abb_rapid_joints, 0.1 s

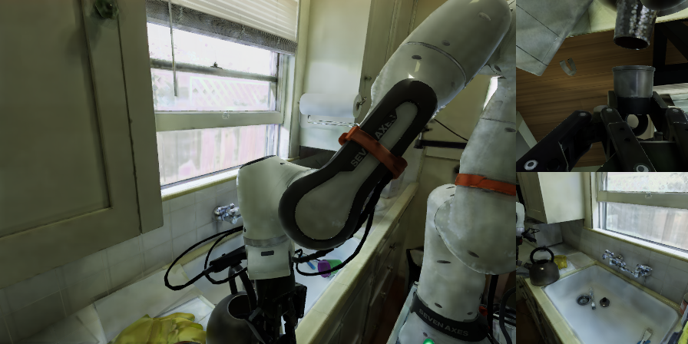R joints 20 -11 31 -152 24 133 -140, 206 316 172, -25 3 -97, -13 -99 0, 35. Camera 13 621 609, 64 -72 -28, -74 -67 3
MoveAbsJ [20.1,-10.5,31.2,-151.9,24.1,132.6,-140.3], vmax, fine, tool0;
g_MoveTo 34.9;

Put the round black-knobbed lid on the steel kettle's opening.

MoveAbsJ [20.1,-10.1,31.2,-151.6,24.0,132.6,-140.4], vmax, fine, tool0;
g_MoveTo 0.2;
